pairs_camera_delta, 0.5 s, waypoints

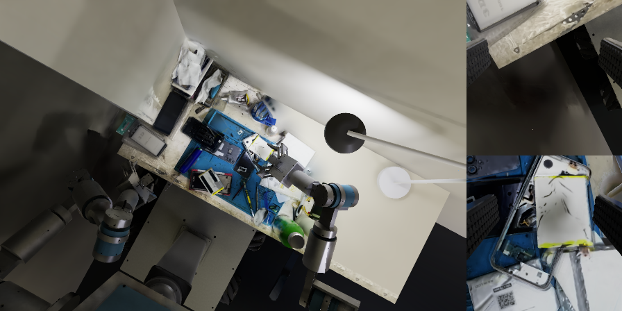R 107 -5 1022, -34 -30 89, 64 -77 -1, 75. L -309 64 948, -16 -20 97, 51 82 26, 85. Camera 1098, 0 -5 -100

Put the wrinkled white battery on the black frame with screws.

R: position x=+18 y=-12 z=+34 rotation rx=-0.2 ry=+0.1 rz=-0.8 grip=+1 | L: position x=+3 y=-1 z=-1 rotation rx=+0.4 ry=+0.0 rz=+0.3 grip=+1
